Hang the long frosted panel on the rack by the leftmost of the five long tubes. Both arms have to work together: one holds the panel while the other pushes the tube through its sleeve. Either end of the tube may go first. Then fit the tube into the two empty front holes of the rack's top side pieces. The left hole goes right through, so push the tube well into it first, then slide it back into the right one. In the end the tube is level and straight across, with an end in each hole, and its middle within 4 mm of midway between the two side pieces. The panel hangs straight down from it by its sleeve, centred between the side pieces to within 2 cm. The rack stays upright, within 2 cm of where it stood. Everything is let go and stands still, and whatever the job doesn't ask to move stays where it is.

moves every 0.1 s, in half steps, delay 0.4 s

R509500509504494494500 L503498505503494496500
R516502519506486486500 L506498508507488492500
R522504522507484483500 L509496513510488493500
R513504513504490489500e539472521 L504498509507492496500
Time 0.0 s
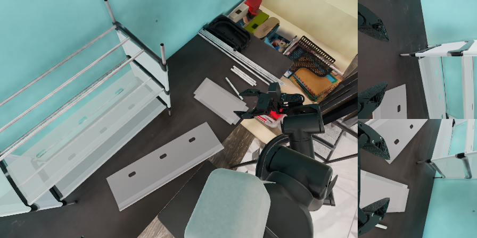C570 R569705345425559531538500593093e625685243 L398708201467560573590498543093e497694147

R515504513504492489500e541470520 L506498508506492495500e504498496
R521506514505486484500 L506496508507488492500e504498496
R521506521506484481500 L509496509507488492500
R514504511504490489500 L507496510504494496500
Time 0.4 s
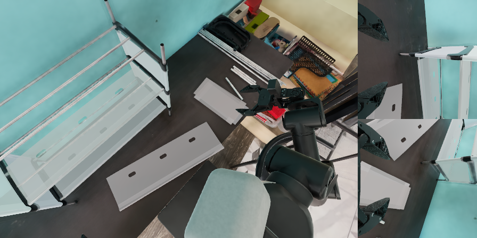C570 R572705348428563527530493595093e630682249 L399708202464558573587492549093e498695149

R514504511504490489500 L507498510504492496500
R520506517505486484500 L507498510508488494500
R521504521509484482500 L509496513510488493500
R522506518507484483500 L508496512509486491500e507504514
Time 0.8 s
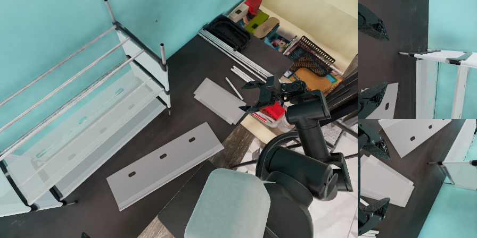C570 R575705351432569524520486597093e636677254 L400707203461557573582485555093e499695150

R523508520506486481500 L507496514509486491500e507504514
R521506521507486483500 L508496512510488493500
R521506516507484483500 L509496513510488493500
R525508519508484480500 L508496512509486491500
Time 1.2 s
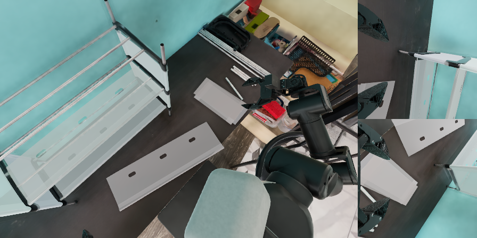C570 R578706355437575521508479598093e640673259 L401707205458555572576478561093e501697154

R522506518507484483500 L508496512510486493500
R522506518507484483500 L509496513510486493500
R523508520508484480500 L511498513511484490500
R522508518506484481500 L508494512510486493500
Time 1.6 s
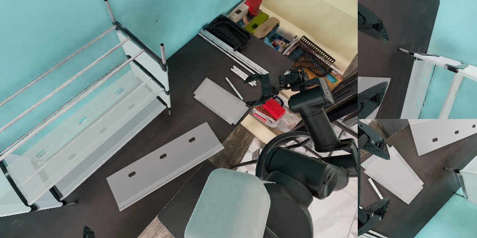C570 R582707359445581519493473596093e643668265 L403707208455553572568469566093e502698159

R521508516506484481500 L508496512510488493500
R524508517506484481500 L508500498506482490500
R521506514505486484500 L507502496507482487500
R522508518507486483500 L510500497509480487500
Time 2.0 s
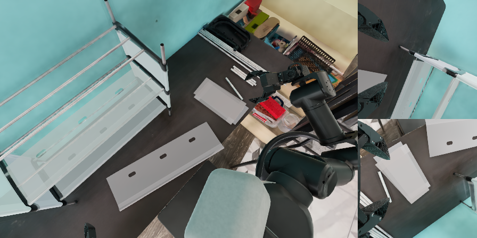C570 R587707363454587518478469592093e645664270 L405706211451551571559460570093e504699164

R523508520508482480500 L511500499511480486500e523492470
R521506516507484483500 L509502500510482488500
R521506516507486483500 L509510500509482487500
R524508517508484480500 L513508507509484487500
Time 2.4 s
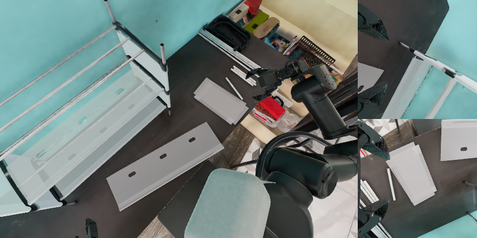C570 R591709366463591518463468587093e647659275 L407706214448549570551453572093e507698160

R519506515507484483500 L516510510508490489500e531486464
R521506514507484483500 L515508513508488489500e536482460
R524508517508482480500 L515510513507486487500
R520506517508486485500 L516508514507490492500
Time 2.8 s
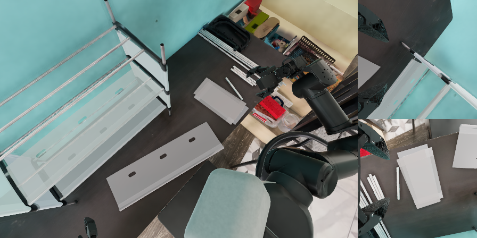C570 R595710370473594520449469580093e648655279 L408704215442548566538444574093e512696155

R520506517508486485500 L514502515509488491500e530482470
R524506517510482479500 L519506515510486488500e529478465
R518504513507486483500 L520506517507492492500
R517504512502482490494 L523506520500496487500
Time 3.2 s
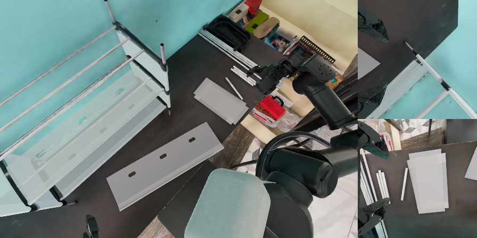C570 R599711373482596522435471571093e648651282 L410705217439548563526437573093e518694150

R521506514500474491494 L521502521497496481500e480496479
R521504514498482492495 L515496521498498487500e475490463
R520506513498482492491 L521506519494500487491
R518506513498476492493 L526508521493500481491
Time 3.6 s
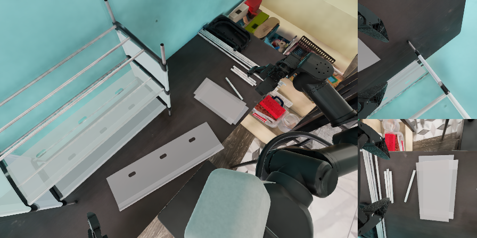C570 R602712376490596526424476560092e649648285 L412706219437550560515432572093e523691145

R522506513498480492494 L520502521496500484493e466492472
R521506514499480494491 L519502520496498487492e465486462
R520508513499478494493 L529514517492500484495
R522506513498478492495 L530510521494502483500
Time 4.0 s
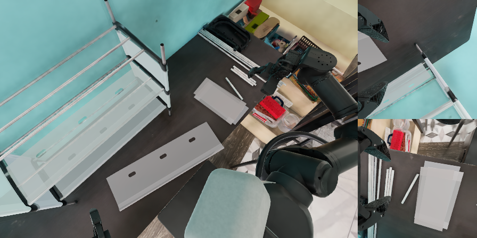C570 R605714378491597523413481546084e648644290 L416707222442559556504433574089e519690142

R521506512498480492492 L524508517495500485494e469492482
R519506511498480492493 L524510517497498486495e467488474
R518508509498480492495 L530514516495500485500
R514506506500486496500 L521510512495502489500
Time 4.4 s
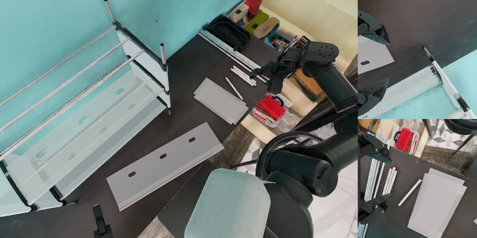C570 R609715380492597521406485531075e646640296 L421709225449568553494437577080e512689138

R514506506500488496493 L517506512497500490494e475492486
R515506508499484494493 L522512509496498487494e471490483
R514504511499480494494 L530516512495500485500
R513504509500484496500 L524512513496500488500
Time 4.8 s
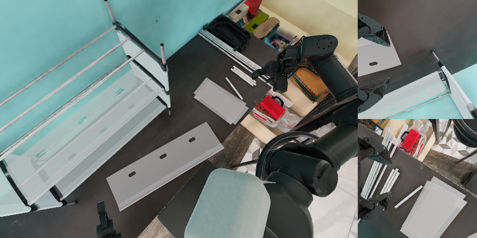C570 R612716382493598519402490516068e643636302 L425711227456575549487440579075e507689136

R513504507500486496493 L521512512497500490495e479494493
R513506507499484494493 L522516509496500488495e474492488
R513506509499482494495 L528518506494500487500
R513504507500484496500 L525516510496498487500
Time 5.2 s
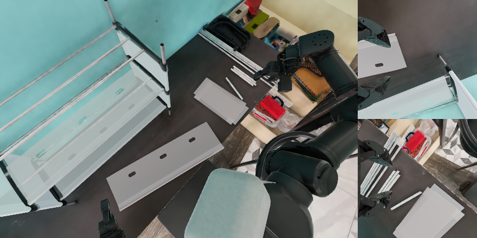C570 R615718383495598518400494504061e640634305 L429714229463580546480444581070e502688135

R512504505500484496493 L523516511497500486495e473494496
R510506506499484494493 L525516510496500487495e466488486
R509504509499484494495 L525518505495500489500
R513506504497482495500 L527518509496500488500
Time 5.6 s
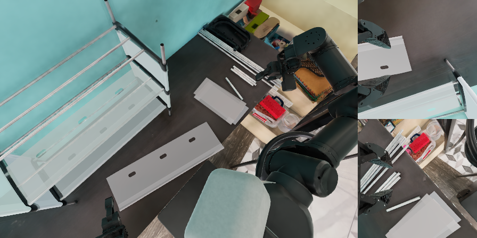C570 R618719384496599517400498491055e638632308 L434716230469585543475449582065e499688135

R509506500498488496500 L518514504497498490500e472488489
R507506501500490496493 L517512507497498490495e463482485
R511506504500486496493 L524516504494502492495
R512506505500484496495e496486504 L528518506495502489500
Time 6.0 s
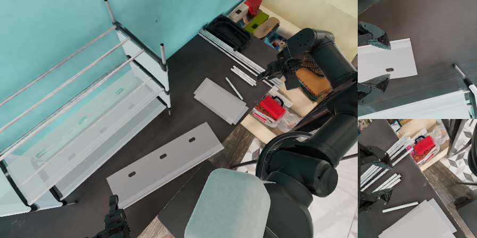C570 R620720386498599516402501479049e636630311 L439720232477588541469454583061e494687134

R509506504500482496500e496486504 L525520505496498488500e470490495
R513508500497486495500 L519514506497498490500e462482487
R512506501497488495493 L521514503496502491495
R509504504499486494493 L523516506497500490495
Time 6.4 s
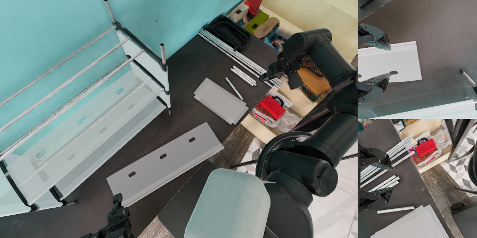C570 R622722386499599515405503470043e636629311 L443722233482591538465458584056e490685133

R508508503500484496494 L525520505496498488500e470488499
R508508503500484496500 L525520505496498488500e460484496
R512506501500488496500 L521516501494502492500
R510506502498488496493 L522518504496500491494
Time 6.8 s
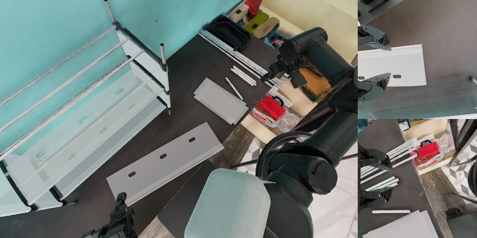C570 R625723387501599514408506460039e635627312 L447725234489593536461462584053e485684133

R510508502498486496493 L522518504497498490494e472490503
R508506503500486496495 L522518504496500488500e463482498
R507506501500488496500 L518514500494502492500
R509506500498490496500 L515514504496500493500
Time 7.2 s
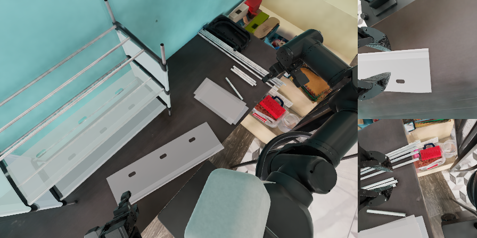C570 R627724388502599514413509451034e635627312 L451729235495594533458468585051e480682133

R509506500499492498500 L515514504497498495500e473486500
R505504502501494497500 L513510503497498495500e462476496
R504504500499494498493 L511506499498502496495
R504504500499492498493 L512506501498502496495
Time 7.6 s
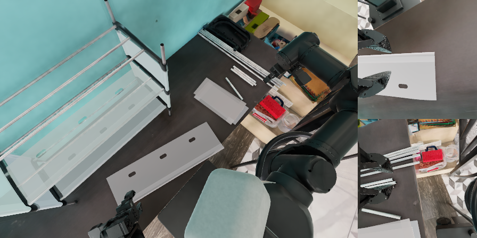C570 R628725388503599514419511443029e635627312 L455732236502595531455473585046e476681134

R504504500501494497495 L512508501498500496500e473484500
R504502500499494498500 L511510504498500496500e466478499
R505502502 L509508500498502496500
R504502500499496498500 L509506500
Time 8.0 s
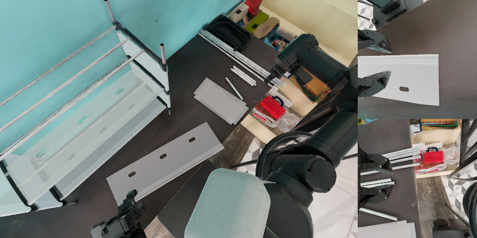C570 R629726388504599514422512439026e636627311 L458734236505595530453476585043e471678134

R503502501501494497500 L506506499498500496500
R503502501 L508506498e472482503
R503502501500496500500 L507506501498498496500e466476504
R504502500 L505506497
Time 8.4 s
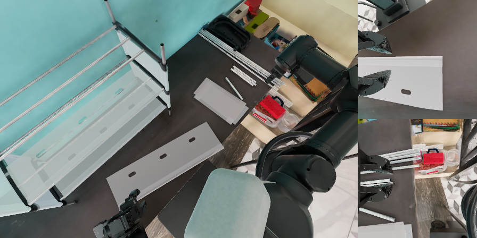C570 R630726388505599513424512436023e636627311 L460735237508595530453477585041e467676134

R504502500499496498500 L507504501499502498500
R504502500 L509504500
R503502501499496498500 L507506501498500496500e480488505
R503502501499496498500 L507508501e477486507
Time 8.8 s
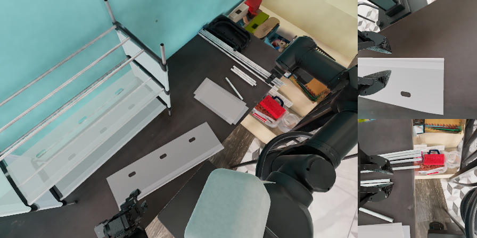C570 R631727389505599514426513434023e636627311 L461737237510595529451480585041e463674135

R501502502501496497500 L502506499497500499500
R501502502502494499500 L506506499
L504504500
R505502497 Le492494502
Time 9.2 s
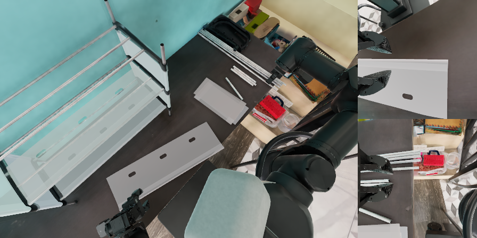C570 R632727389506599513428513432023e636627311 L463737237512595528451481585041e462673135

Le491492500
hold
hold
hold
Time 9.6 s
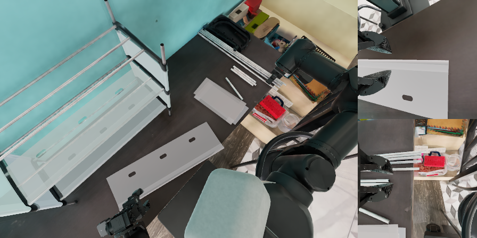C570 R632727389506599514430514430023e637627310 L463738237512595527451482585041e460672136

R505508506 L503504501499500498500
R513516512 L504508503
R519522511 L502510504
R521522510 L502510504499500498500e487494506
R519522511 L500508504e484492508
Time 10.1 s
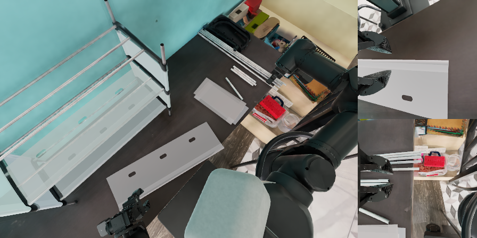C570 R632728389506599514430514430023e637627311 L463738237512595527451482585041e460672136

R519520511 L498508501
R519518511 L501510502499500498493
R521520510 L501510502498500496493
R519522511 L500508504499500498495
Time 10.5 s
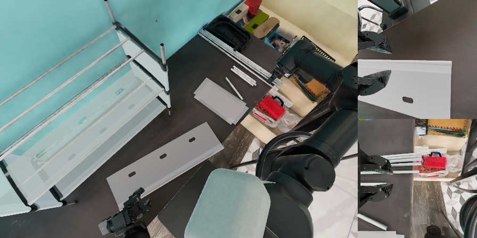C570 R635732392505599515430514430023e634627313 L464740238514595527451483585041e459672137

R521522512 L500508504e487496511
R521520512 L502510504497500499500e487494511
R522518509 L500510500
R515510504 L500506500
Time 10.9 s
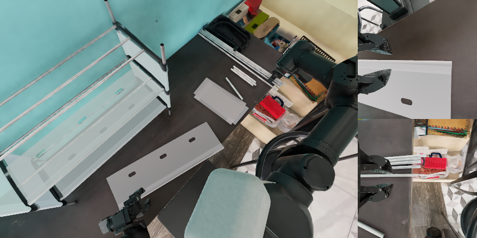C570 R638736395505599515430514430023e631628316 L464741238515595526451484586035e458672138

R511512499 L501506502
R503518501 L499506503499498498500
R504520500 L500508504
R506518499 L502506504e490494507
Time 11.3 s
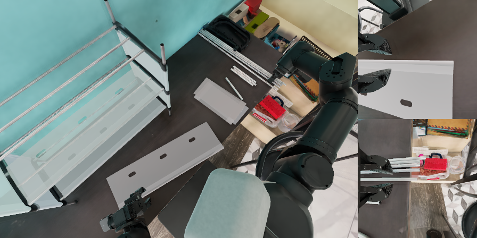C570 R641739397505599514430514430023e626629319 L465743239515596525451486586035e457672140

R506516499 L502506504e487492506
R504514500 L498506501
R504512500 L500506500497500499500
R504512500 L500506500
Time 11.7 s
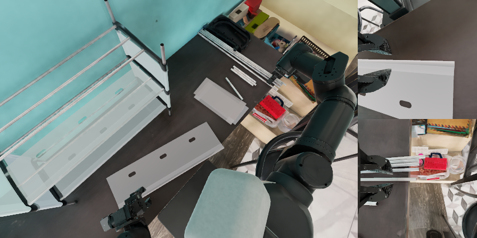C570 R641743397505599514430514430023e624630321 L465744239516596525450486585035e457672141

R504510500 L499504503
R504508500 L500504500
R505508502 L501506502
R503508501 L501508502
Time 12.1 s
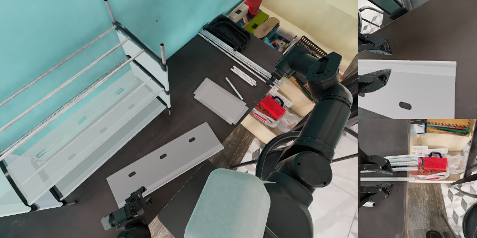C570 R641745397505599514430514430023e622632322 L465745240516596524450487586035e455672142

R502508499 L501508502e493496504
R503508501 L499508503e493496504
R503508501 L498510501
R502508499 L498510501
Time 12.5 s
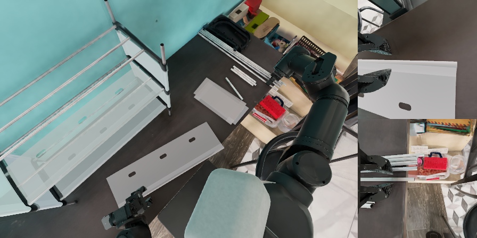C570 R641747397505599514430514430023e620633322 L466746240517596524450488586035e455672142

R502508499 L501508502
R503506501 L499506503
R503508501 L499508503
R501510497 L499508503
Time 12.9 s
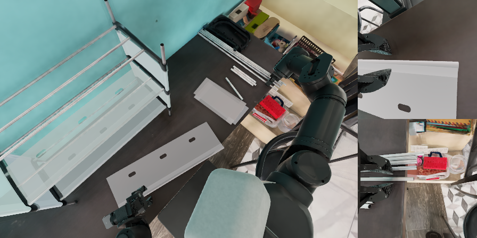C570 R641749397505599514430514430023e619634323 L466747240517596523450488586035e455672143

R500500500500500500500 L500500500
R500500500 L500500500
R498494501
R502490499
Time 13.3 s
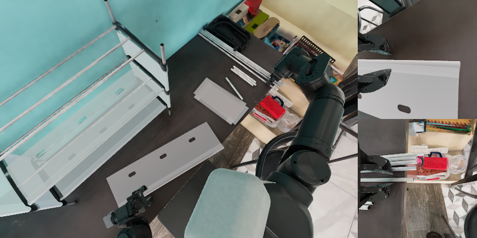C570 R642749398505599515430514430023e619634323 L466748241517596524450487586035e455672143

R499494503
hold
hold
hold
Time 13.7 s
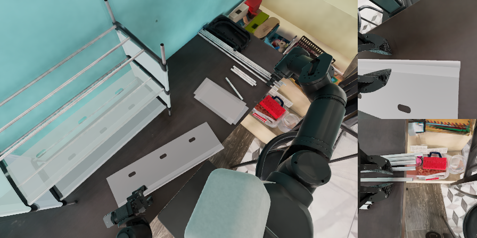C570 R642748397506599514430514430023e619634323 L466748241516596524450487586035e455672143

R497498499500500500494
R495500498499498498494 L500502500502502499500
R496504500499498498495 L498502501
R496506502 L496504496
R500508500 L496504496
R504508498 L496504496
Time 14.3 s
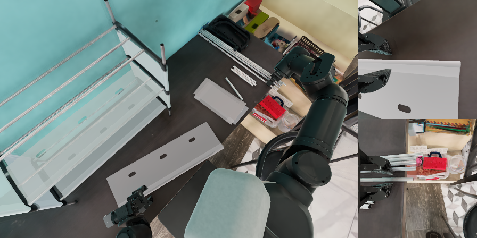C570 R642748397506599514430514430020e620633323 L466748241517596524450487586035e455672143

R502508499 L496506497
R503506501 L496506497
R502506499 L496506497
R501506497499500498484 L496506497498498501466
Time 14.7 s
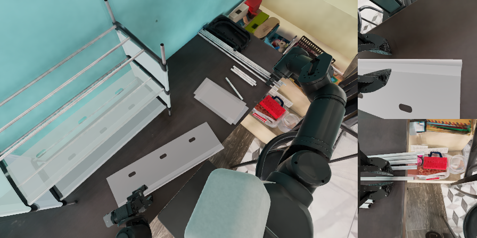C570 R641749397506599514430514430017e619634323 L466748241517595525451487586035e455672143

R500506496497500499484 L496506496498498501466
R500506496498498501490 L496506497500500500476
R500506496500498500492 L499506498500500500485
R500506496499500498492 L498506496500500500485
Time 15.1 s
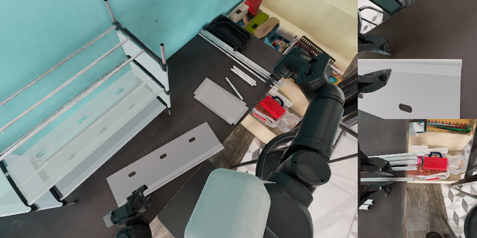C570 R641749398506599514430514430013e618634323 L466748241517595524451487586030e455672143

R500506496499500498492 L500506496500500500485
R500506496 L500506496
R499506494 L500506496
R499506494 L500506496
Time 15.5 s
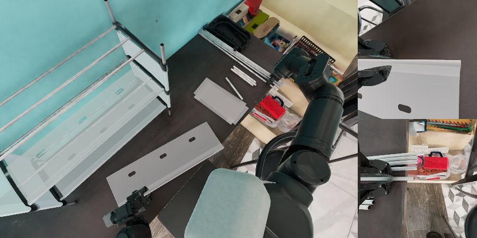C570 R642749398505599514430514430009e618635323 L466748241517595525451487586017e455672143

R499506494 L500506496
R499506494 L500506496
R499506494 L500506496
R499506494 L500506496
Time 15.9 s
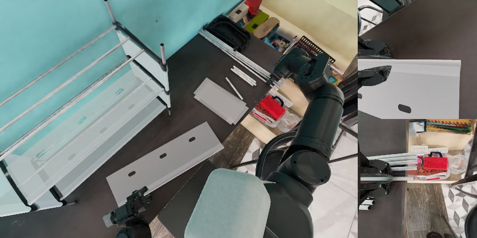C570 R642749398505599515430514430009e618635323 L466748241517595525451486586017e455672143

R499506494 L500506496
R499506494 L500506496
R499506494 L500506496
R499506494 L500506496
R499506494 L500506496
R499506494 L500506496
R496494493 L500506496
R496482491 L500504496
R492472497502502504492 L502504495497498499490
R487470500503504505492 L501504493
R485470501 L501504493
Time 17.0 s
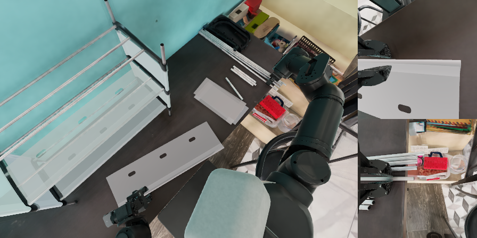C570 R641749398506599514430514430009e619634323 L466748241517595525451486586017e455672143

R484470504504502503492 L502504495
R486476503 L502504495500498500490
R480482496503506505492 L503504492500496500490
R477486489502512504492 L504504491
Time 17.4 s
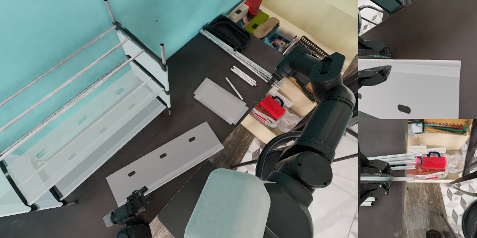C570 R641744396506599514429514431010e624630320 L466748241517595525450487586017e455672143

R474486488502514504492 L506504490497496499490
R470486488502514504492 L505504488496494497490
R472488489502514504492 L508504489
R472490489502512504492 L508504489499496498490
